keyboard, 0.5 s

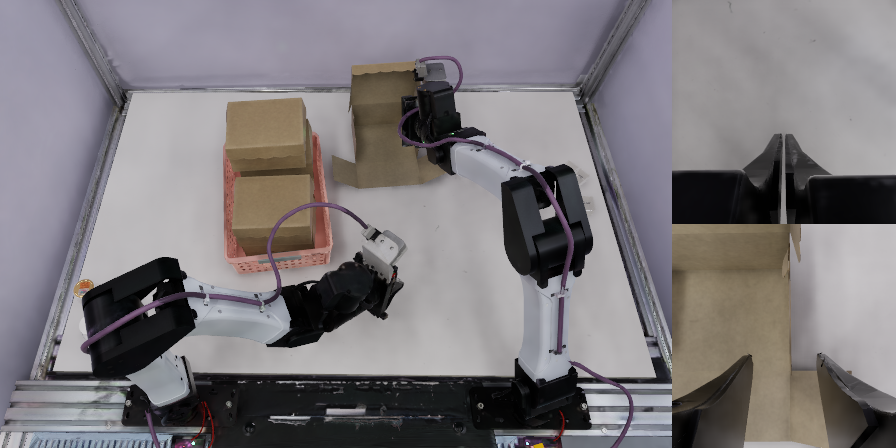R 162 852 729, -6 53 84, 100 -1 8, 45. L 94 859 374, 71 38 59, 69 -18 -70, 2. Camera 956, -2 87 50, 100 2 0

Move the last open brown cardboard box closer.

R> d2 f29 w26 z2
